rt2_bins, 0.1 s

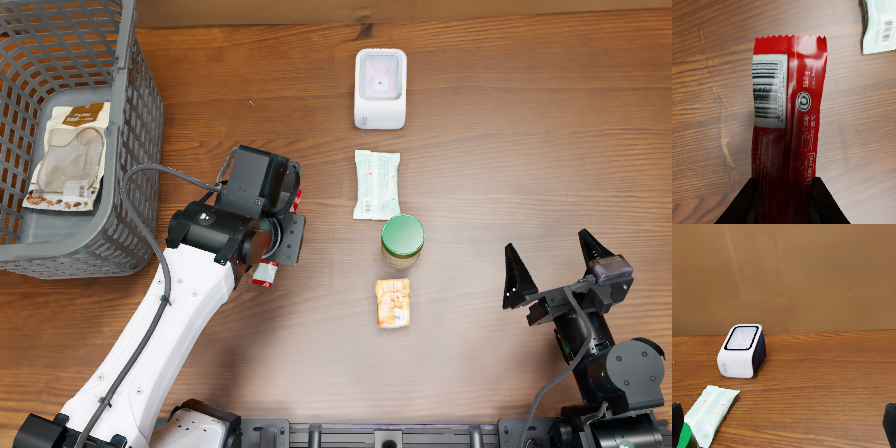R 241 -202 203, 97 22 -3, 22 -96 -16, 101. L 285 159 155, 35 -7 -93, -23 -97 -1, 23. Camera 24 34 915, 34 5 -94, 0 -100 -5

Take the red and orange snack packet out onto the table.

0 128 128 128 128 128 128 1 124 120 119 127 129 126 211
